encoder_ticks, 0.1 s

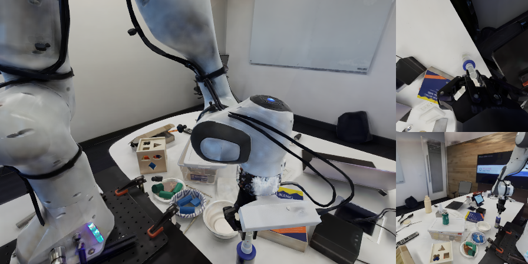R joints -24 13 -21 -150 15 161 -111, 284 -316 201, -1 1 -100, -77 63 1, 24. Camera -20 -459 646, 62 64 -45, 71 -70 -2
1775,2199,1805,340,2223,3884,782,24

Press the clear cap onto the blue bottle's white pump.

1762,2224,1824,343,2246,3911,761,1
